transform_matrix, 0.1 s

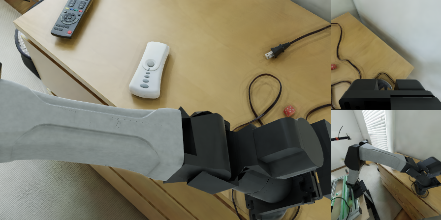R 418 384 59, 51 46 -73, 68 -74 0, 7. Camera 406 127 662, -33 39 -86, 76 65 0
matrix: 0.536 0.676 0.505 0.418 0.491 -0.737 0.464 0.384 0.686 -0.001 -0.727 0.059; gripper: 0.007

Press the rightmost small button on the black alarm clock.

matrix: 0.513 0.676 0.529 0.397 0.471 -0.737 0.485 0.365 0.718 0.001 -0.696 0.120; gripper: 0.049
